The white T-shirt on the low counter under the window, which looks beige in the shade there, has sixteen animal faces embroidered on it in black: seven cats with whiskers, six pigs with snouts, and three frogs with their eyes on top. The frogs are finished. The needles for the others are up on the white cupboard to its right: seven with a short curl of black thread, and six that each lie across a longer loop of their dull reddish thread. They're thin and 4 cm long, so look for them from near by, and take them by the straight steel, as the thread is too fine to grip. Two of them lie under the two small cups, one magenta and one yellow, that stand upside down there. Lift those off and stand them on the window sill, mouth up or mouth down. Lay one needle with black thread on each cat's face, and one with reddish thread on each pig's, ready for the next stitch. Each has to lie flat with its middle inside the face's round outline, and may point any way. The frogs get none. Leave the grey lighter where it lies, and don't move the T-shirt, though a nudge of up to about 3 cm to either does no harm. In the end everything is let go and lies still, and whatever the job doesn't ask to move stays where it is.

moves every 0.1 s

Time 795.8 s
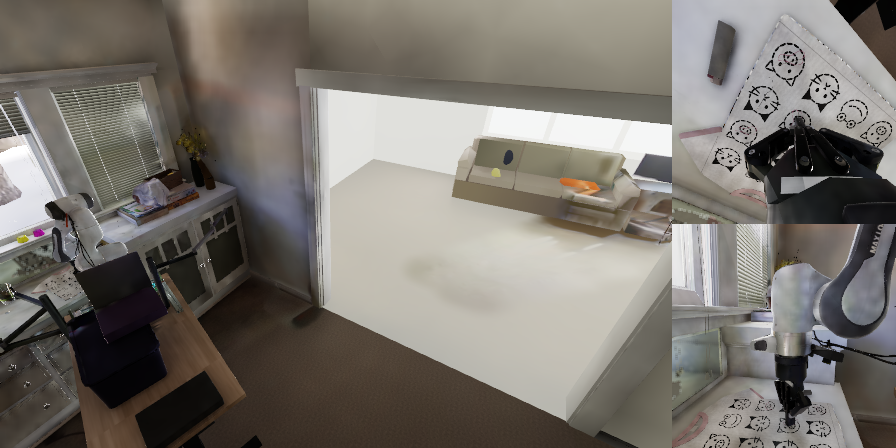C532 R066868667500600501513501401001e129711639

R498501501
hold
hold
hold
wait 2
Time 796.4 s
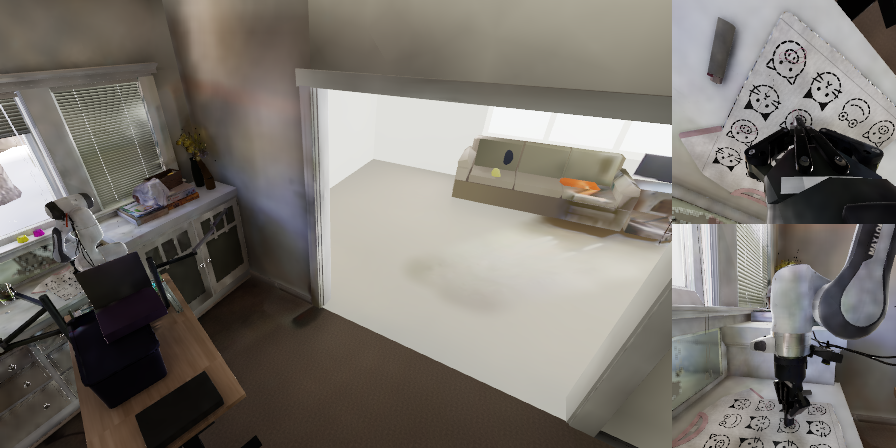C532 R065868667500600501513501401001e128712640

R501499500500500500520
R501498500500500500520
R501488500500501500516
R501479501500502500507
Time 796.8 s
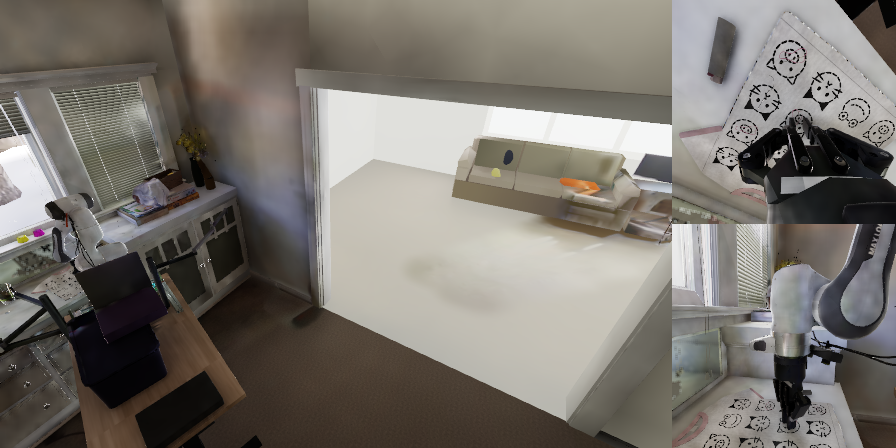C532 R065868667500600501513501401021e129711639

R505459506499505500500
R510441510499508499500
R520425523499512499500
R529416533499514499500
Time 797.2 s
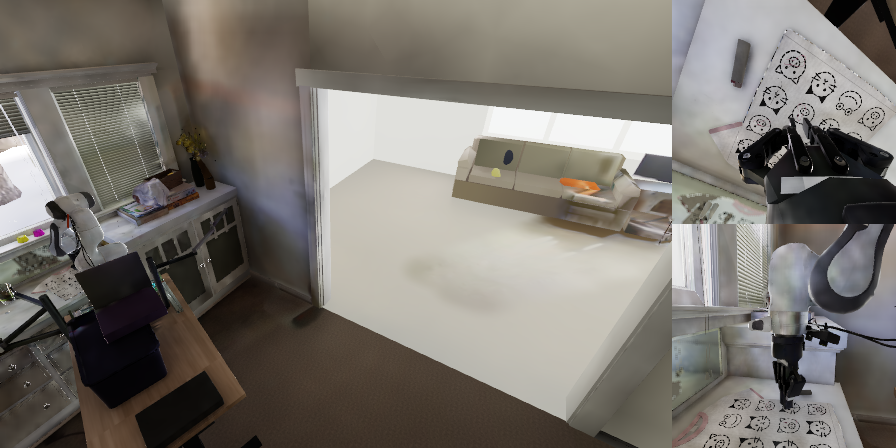C532 R065855673500600501503501400021e137707633

R536413540499516499500
R540414542498518499500
R540416542498519500500
R537418541497520500500
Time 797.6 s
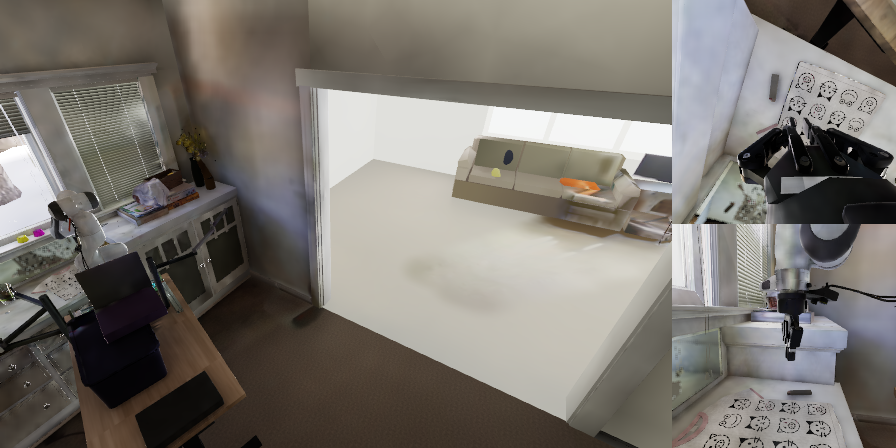C532 R075831689501600503483503401021e151702623

R536422542497521501500
R535426543497522501500
R538439549496523501500
R540450555496522501500
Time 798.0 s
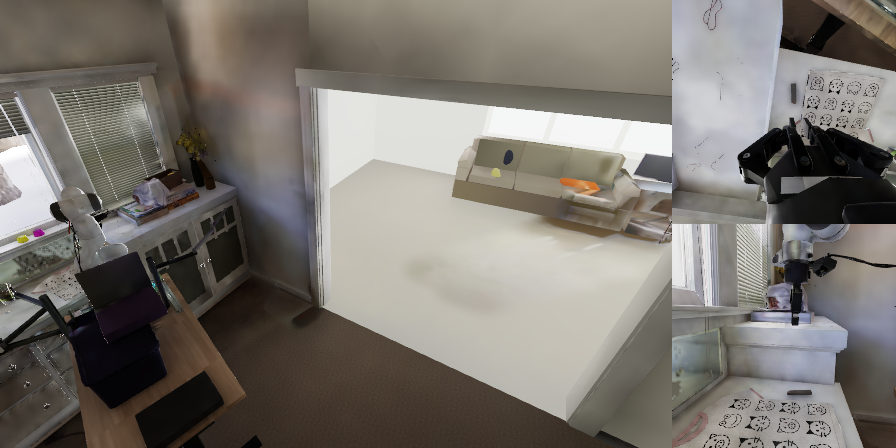C532 R084812704501600504465504407021e158701618

R542470562496520501500
R543486566496518500500
R537500560495514499500
R530507553495511499500
